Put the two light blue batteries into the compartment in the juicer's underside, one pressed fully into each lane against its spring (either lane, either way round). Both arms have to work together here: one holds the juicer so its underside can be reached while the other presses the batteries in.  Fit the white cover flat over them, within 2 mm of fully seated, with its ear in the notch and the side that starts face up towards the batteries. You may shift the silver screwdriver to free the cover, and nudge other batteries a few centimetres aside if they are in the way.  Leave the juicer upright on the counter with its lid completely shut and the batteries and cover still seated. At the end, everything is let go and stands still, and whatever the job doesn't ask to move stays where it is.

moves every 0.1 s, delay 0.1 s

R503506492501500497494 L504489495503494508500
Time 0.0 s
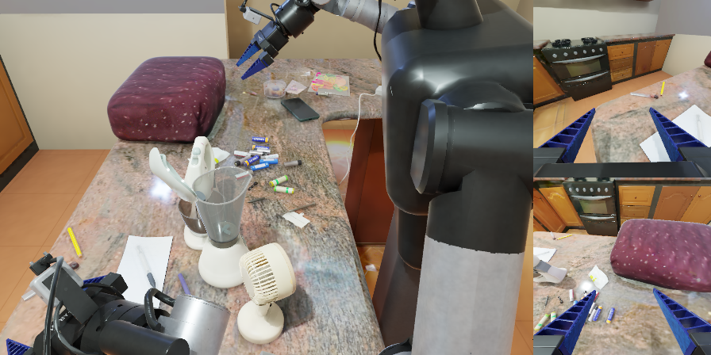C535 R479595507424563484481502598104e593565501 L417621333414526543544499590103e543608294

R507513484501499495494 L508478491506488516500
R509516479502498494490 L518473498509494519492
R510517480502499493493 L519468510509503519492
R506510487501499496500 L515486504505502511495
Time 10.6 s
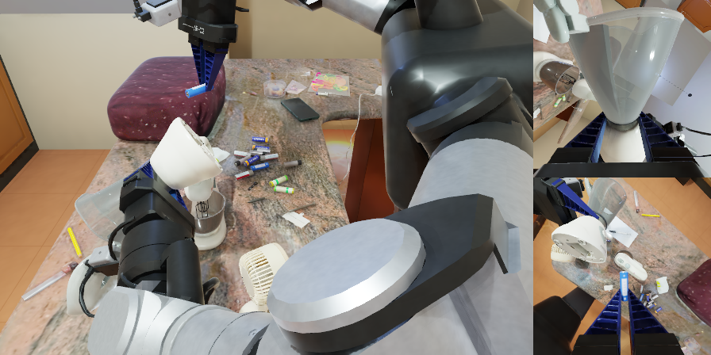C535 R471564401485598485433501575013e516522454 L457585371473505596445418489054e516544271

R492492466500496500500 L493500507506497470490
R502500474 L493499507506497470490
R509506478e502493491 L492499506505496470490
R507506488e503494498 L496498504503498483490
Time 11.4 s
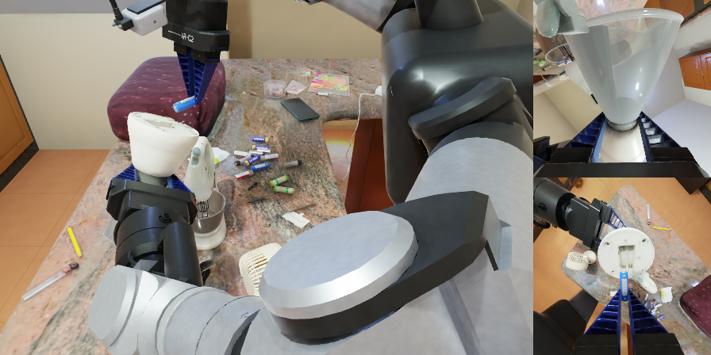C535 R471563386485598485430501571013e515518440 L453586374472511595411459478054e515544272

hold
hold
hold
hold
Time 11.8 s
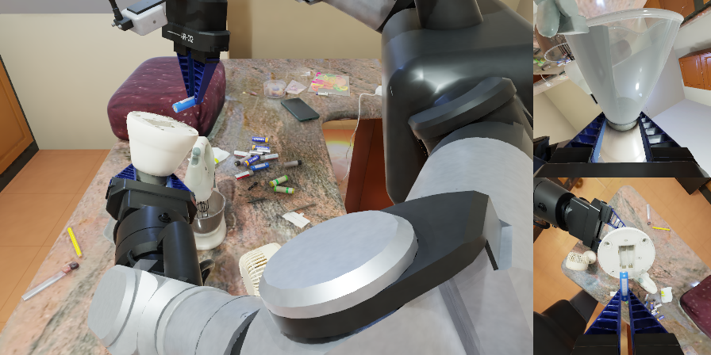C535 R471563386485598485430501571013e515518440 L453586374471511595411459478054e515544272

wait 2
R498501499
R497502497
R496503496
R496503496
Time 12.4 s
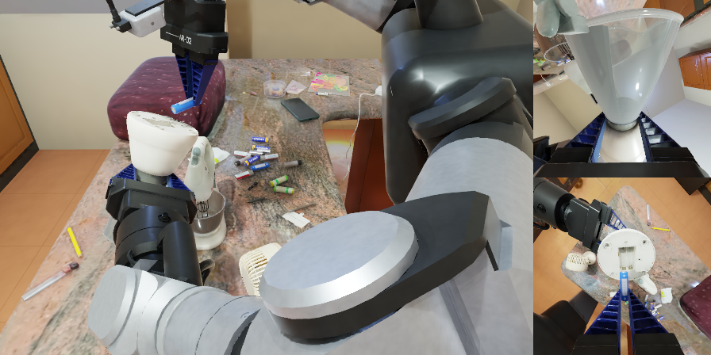C535 R470564385485598485430500571013e515518439 L453586374471510595411459478054e515544272

R496503497501499500500
R496502497
R496502497
R496503497e502496497
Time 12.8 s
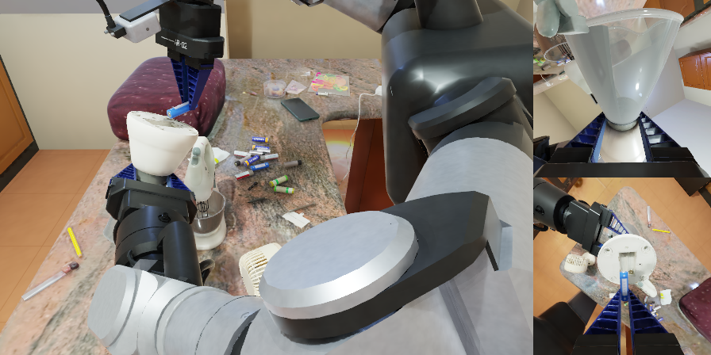C535 R469565384485598485429500570013e515518436 L453586374471510595411459478054e515544272

R496503497e502496497
R495502498501500501500
R496503497
R497503496
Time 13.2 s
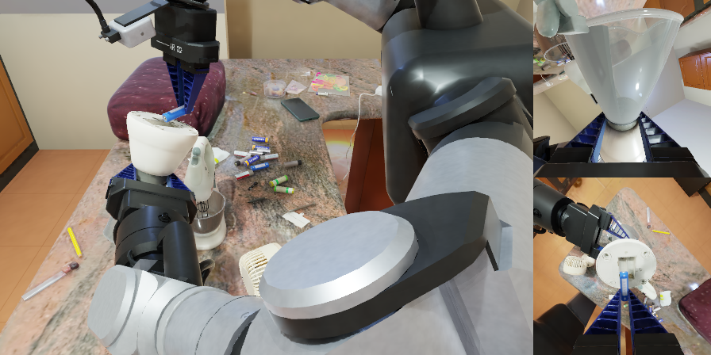C535 R467566383485598486429499570013e515517434 L453586374471510595411459478054e515544272

R496503497
R496504497
R497503498
R497504497
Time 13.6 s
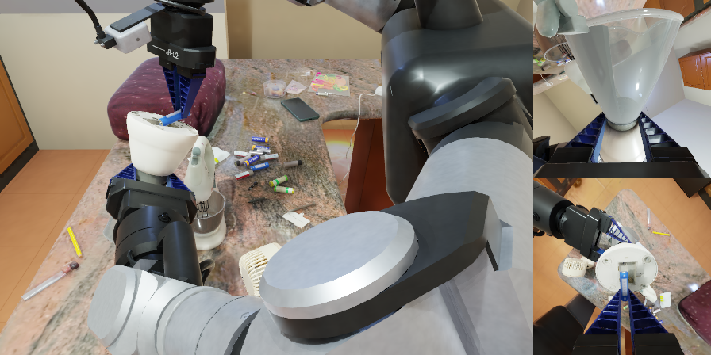C535 R466567381485598486429499570013e515518433 L453586374471510595411459478054e515544272

R497505497
R498504498
R497504498
R496505497
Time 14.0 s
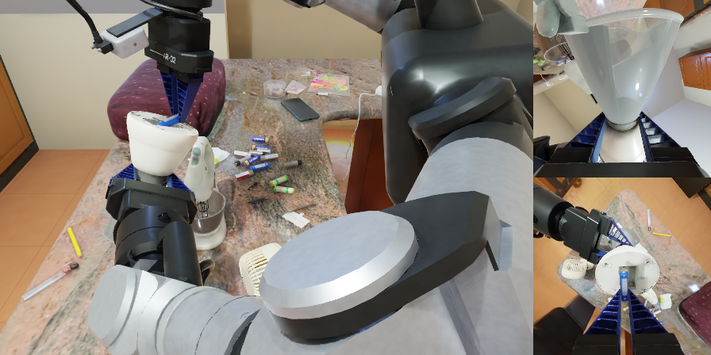C535 R465568380484598486428499570013e515519431 L453585374471510595411459478054e515544272

R497504498
R498502499
R499502499
R499501499500500500514
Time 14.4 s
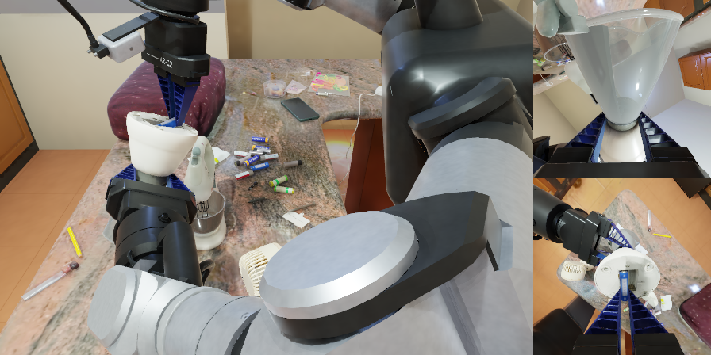C535 R464569379485598486429499570013e515519430 L453586374471511595411459478054e515544272

R499501500500500500508
R501502501499500501500
R503502503498500502500
R505503504498499502500
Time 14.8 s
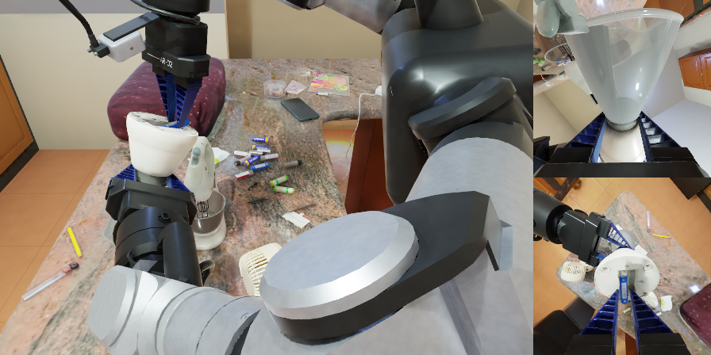C535 R464569380483597485429499570022e515519432 L453586374471511595411459478054e515544272

R505503504497499502500
R505502504497499502500
R504502505498499502500
R505502504498499502500
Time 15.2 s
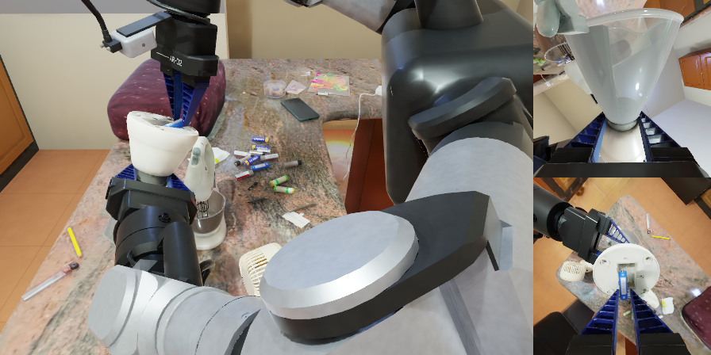C535 R466570381480596481429499570022e514520440 L453586374471511595411459478054e515544272

R505503504498500502500
R504503504498500502500
R504502504497499502500
R504502504497500502500
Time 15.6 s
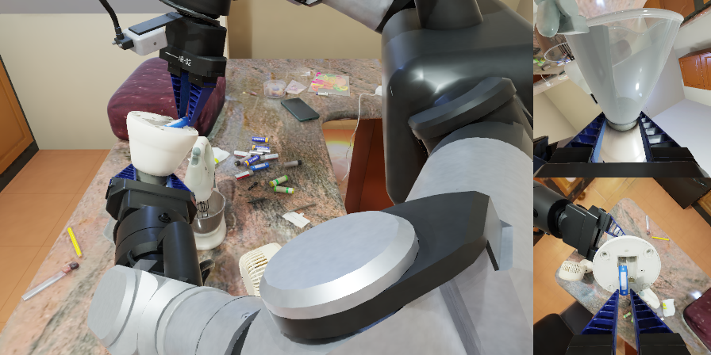C535 R467571383477595479429498570022e515520446 L453586374471510595411459478054e515544272

R505502504498500502500
R505502503498499502500
R504502504497499502500
R504502504497500502500
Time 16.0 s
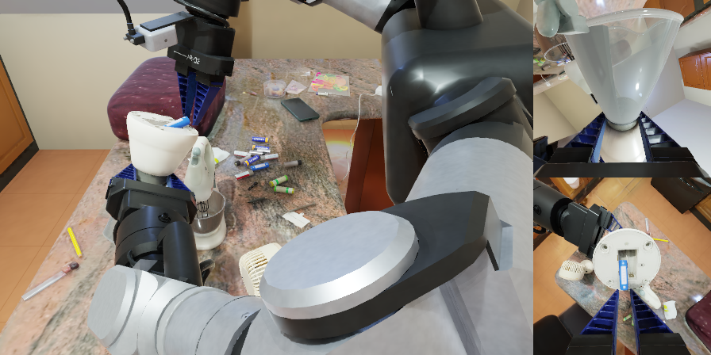C535 R469571385474593475428499570022e516521452 L453586374471510595411459478054e515544272

R503502503
R501503501e498507501
R498501498500500500485e496506496
R499500496500500499485
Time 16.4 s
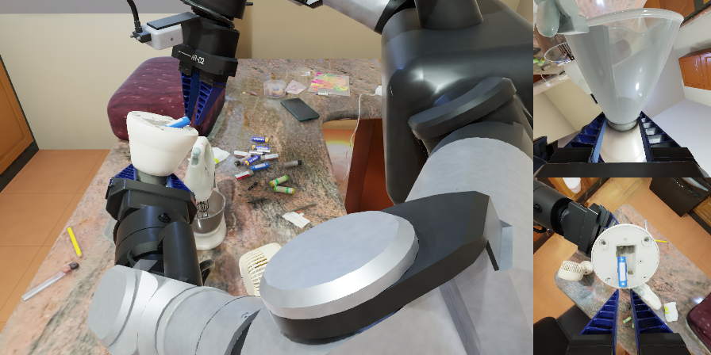C535 R469572385472592473428499570018e516522455 L453586374471510595411459478054e515544272

R497498496500500499493
R496497496
R496497496
R496497496
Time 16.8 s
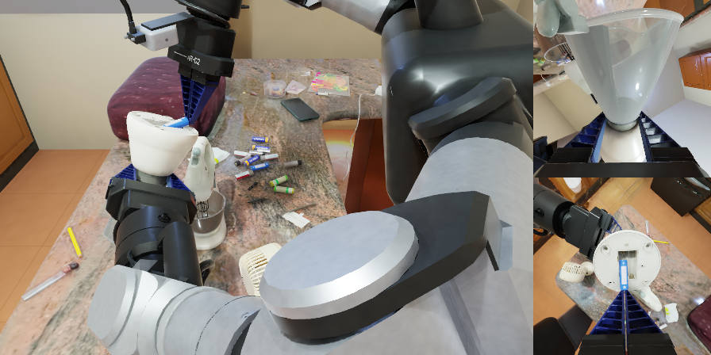C535 R468571384473592473428499570004e515523453 L453586374471511595411459478054e515544272

R496497497
R497498497
R497498497
R496498496
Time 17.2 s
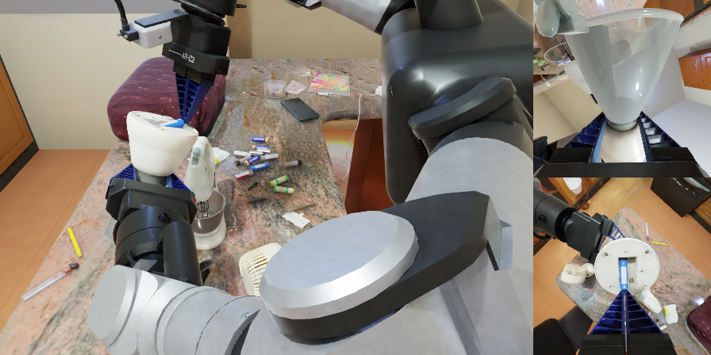C535 R467570382473593473428499570004e515522451 L453586374471510595411459478054e515544272

R496497496
R497498497
R498500498
R498502498
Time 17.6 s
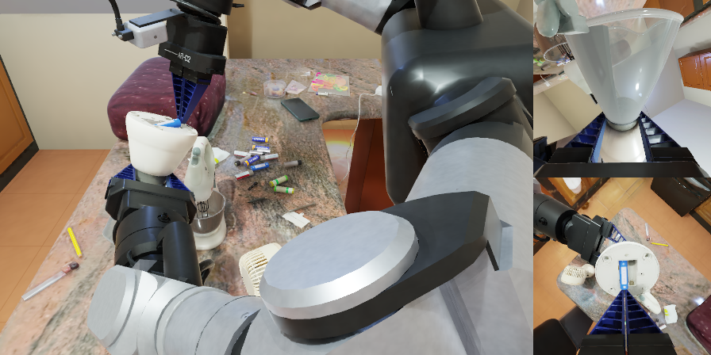C535 R466570381473593474428499570004e515522449 L453585374471510595411459478054e515544272

R498503498
R498504497
R498504497
R498503498
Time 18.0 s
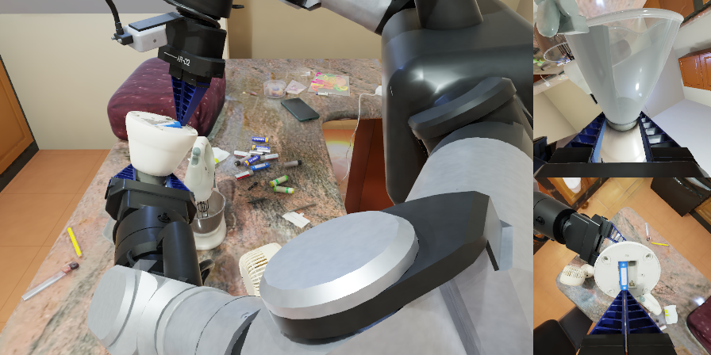C535 R466571381473593474428499570004e514523449 L453586374471511595411459478054e515544272

R499503498
R501502500
R502502502
R503501503
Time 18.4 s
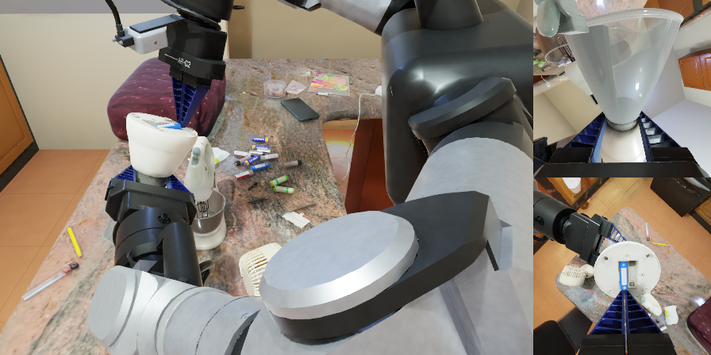C535 R466571381473593474428499570004e514523449 L453586374471511595411459478054e515544272

R503499503
R503497502
R503496502
R502494501
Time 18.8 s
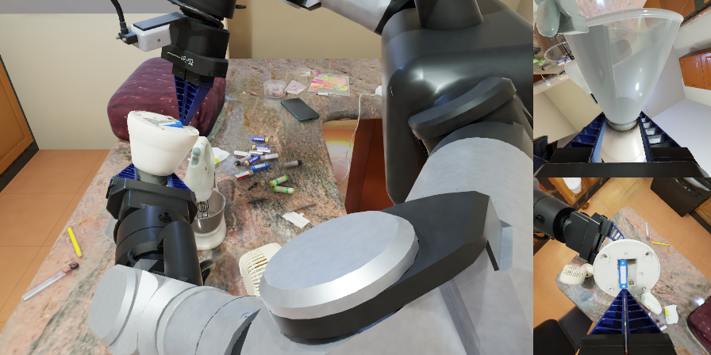C535 R467571382473593473428499570004e515523450 L453585374472510595411459478054e515544272

R501493501
R500494501
R499496499
R497496497
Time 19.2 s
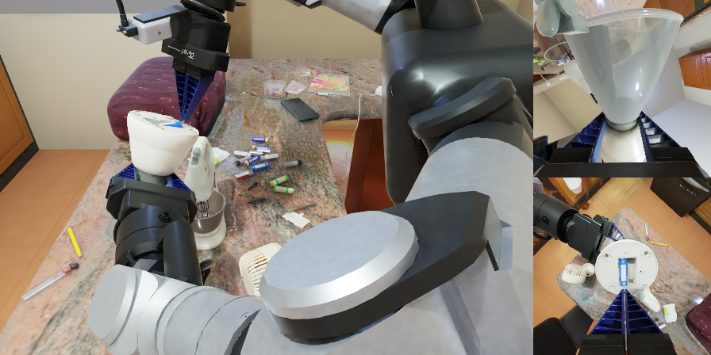C535 R467568382473593473428499570004e515522450 L453585374472510595411459478054e515544272

R497497496
R497499496
R497502496
R497502498
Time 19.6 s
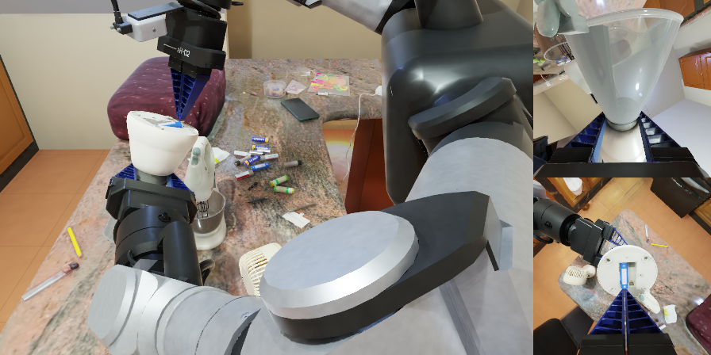C535 R466568381473593473428499570004e515521448 L453585374471510595411459478054e515544272

R498503499
R498505499
R498507498
R498508498
